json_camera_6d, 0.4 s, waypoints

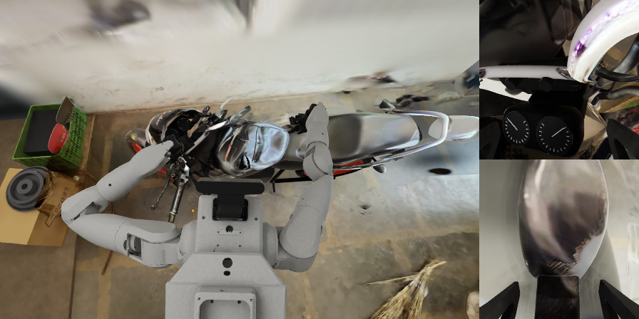R 365 -197 1564, -31 38 87, -16 -92 35, 66. L -282 -46 1216, -3 6 100, -75 66 -7, 89. Camera 2316, 1 -34 -94
{"right": {"position": [0.365, -0.197, 1.564], "rotation": [-0.936, 0.025, -0.351, -0.157, -0.923, 0.352], "gripper": 0.066}, "left": {"position": [-0.282, -0.046, 1.216], "rotation": [0.658, 0.752, -0.025, -0.752, 0.656, -0.066], "gripper": 0.089}}

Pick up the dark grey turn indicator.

{"right": {"position": [0.365, -0.197, 1.564], "rotation": [-0.937, 0.020, -0.349, -0.151, -0.923, 0.354], "gripper": 0.027}, "left": {"position": [-0.282, -0.046, 1.216], "rotation": [0.658, 0.752, -0.025, -0.752, 0.656, -0.066], "gripper": 0.089}}
